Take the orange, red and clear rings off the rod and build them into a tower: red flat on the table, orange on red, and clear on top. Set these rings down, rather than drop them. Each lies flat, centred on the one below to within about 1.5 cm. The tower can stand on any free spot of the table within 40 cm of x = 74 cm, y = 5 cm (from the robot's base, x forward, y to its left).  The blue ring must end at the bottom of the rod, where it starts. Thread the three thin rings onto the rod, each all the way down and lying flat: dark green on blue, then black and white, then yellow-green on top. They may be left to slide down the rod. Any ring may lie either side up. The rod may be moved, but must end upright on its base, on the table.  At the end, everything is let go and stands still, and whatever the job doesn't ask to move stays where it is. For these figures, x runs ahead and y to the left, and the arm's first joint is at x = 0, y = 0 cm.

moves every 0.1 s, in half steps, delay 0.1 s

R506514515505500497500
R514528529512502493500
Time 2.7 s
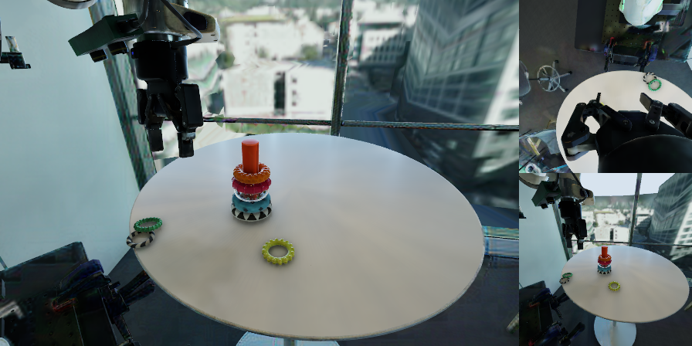C528 R463544353499597475426516565087e378440296

R533564569529502486500
R547594600543506479500
R555620623553508476500
R559632632558510473500
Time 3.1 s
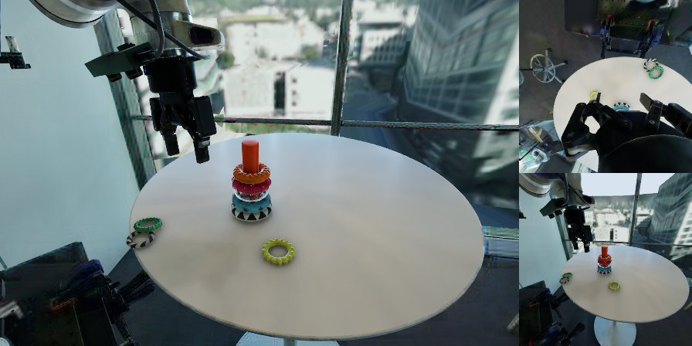C528 R469552364508599489426513566087e381439298

R554624621553510476500
R551614607548510479500
R540584581536508486500
R534560559526508489500
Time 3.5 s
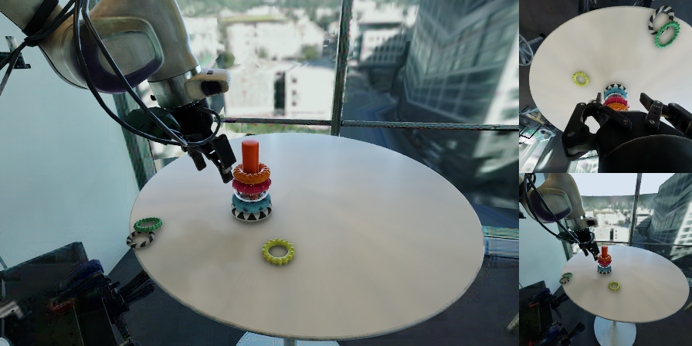C528 R477571383521596518430502571087e394439309

R525532534515504494500
R517510518509502495500
R514496508505500497500
R513490506
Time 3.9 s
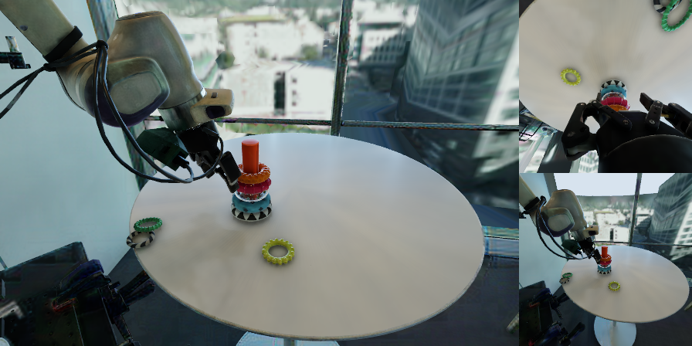C528 R478576386523595522431500573087e401441314

R512490505
R510490506
R509492504
R505496501
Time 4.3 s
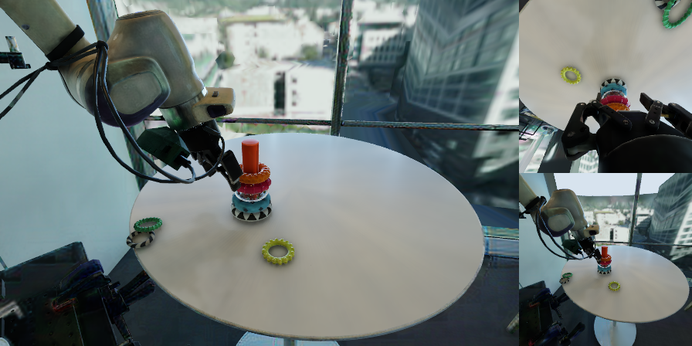C528 R480575387524594523431500573087e401441314

hold
hold
hold
hold
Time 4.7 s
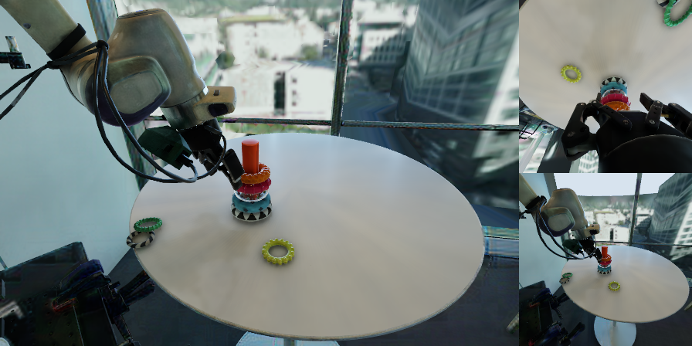C528 R480575387524594524431500572087e401441315

R508514507501500497500
R520528514
R533546525502500496500
R544562532504500495500
R548562535
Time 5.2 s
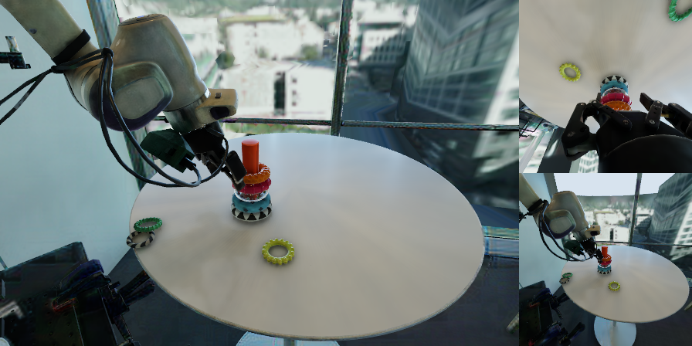C528 R483578389526593525431500572087e405442318

R546556536
R541544534
R535530533
R525518523
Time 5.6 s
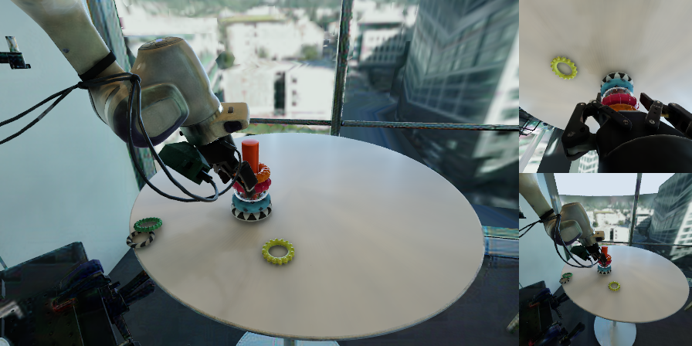C528 R488584393527593526431500572087e412446324

R517512513
R508508507
R505506504
R504506502
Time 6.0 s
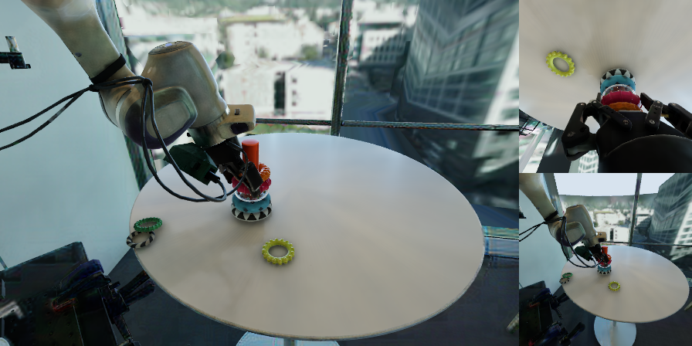C528 R490585395527593526431500572087e414447326

R504506502
R504506502
R504504502
R501504502
R500504500
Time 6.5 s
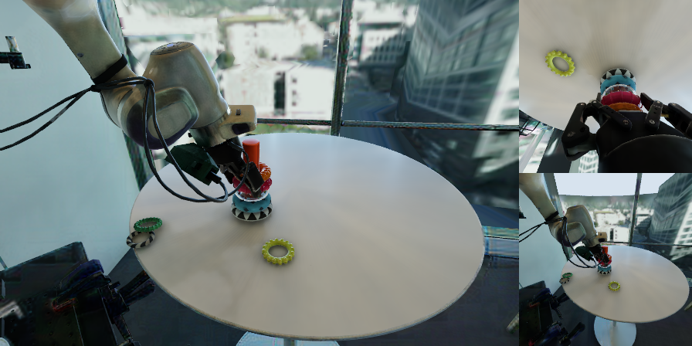C528 R490585395527593526431500573087e414447326

hold
hold
hold
hold
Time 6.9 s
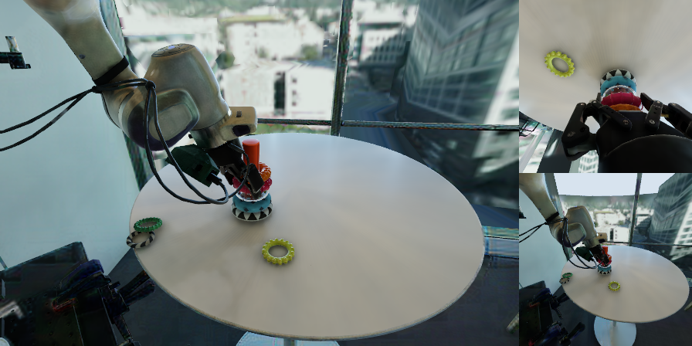C528 R490586395527593526431500573087e415447327

R500496500
R500496500
R500496500
hold
R497496499500500500470
R497496499500500500470
